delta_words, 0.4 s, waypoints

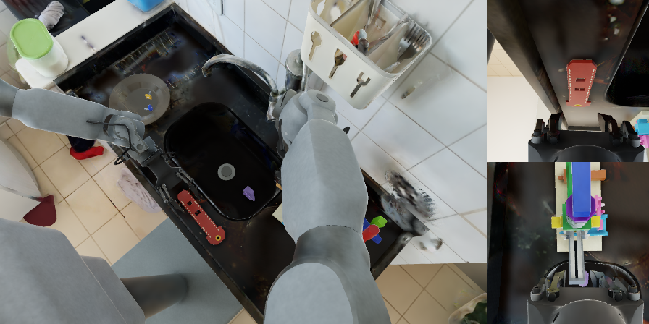R 120 750 224, 4 100 -4, -66 0 -75, 41. L -155 863 176, 57 50 -65, 75 0 66, 56. Camera 1080, 0 94 34, 100 0 0

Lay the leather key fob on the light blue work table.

R right 0 open 1 L right 8 down 29 near 8 cw 1 open 1
